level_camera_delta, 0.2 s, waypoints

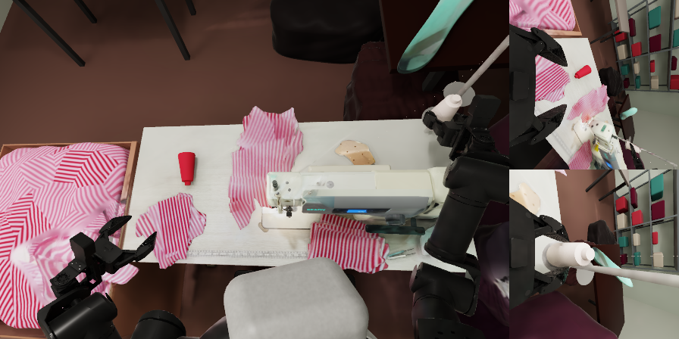R 467 858 469, 13 59 80, 99 1 -16, 61. L -431 832 151, 40 56 72, 87 1 -49, 92. Camera 1072, -12 93 34, 99 13 0

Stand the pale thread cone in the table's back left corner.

R480478502503491499459 L529487531502518495500
